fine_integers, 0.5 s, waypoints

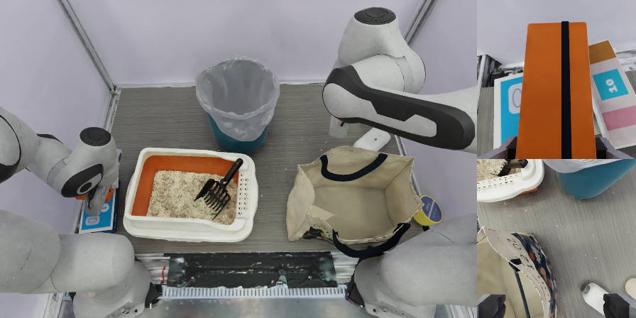R 357 -226 338, -1 -1 -100, 96 -27 -1, 77. L 261 457 98, -11 29 -95, 99 -7 -14, 44. Camera -123 15 956, 50 2 -86, -1 -100 -3
35676,-22557,33843,24993,18991,-291,7722,26128,45706,9763,-21015,-19149,-1665,4401

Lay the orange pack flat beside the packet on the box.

35680,-22556,33809,24993,18991,-290,7784,26164,45769,9527,-20994,-19123,-1656,3957
